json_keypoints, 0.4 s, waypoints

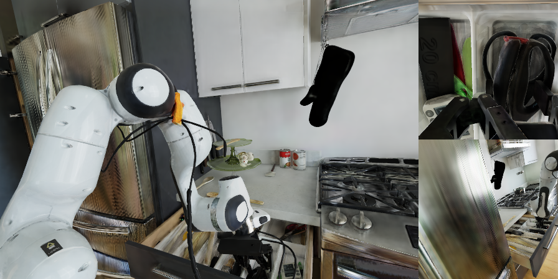R 451 -246 -119, 1 -24 -97, 2 97 -24, 48. Camera -137 -413 454, 87 46 -17, 45 -89 -9
{"arm": {"points": [449.9, -217.0, -2.5, 450.0, -278.5, -111.0, 451.4, -212.7, -127.1]}}

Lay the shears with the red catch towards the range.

{"arm": {"points": [450.0, -220.1, -5.0, 451.1, -280.8, -113.9, 453.2, -215.5, -129.5]}}
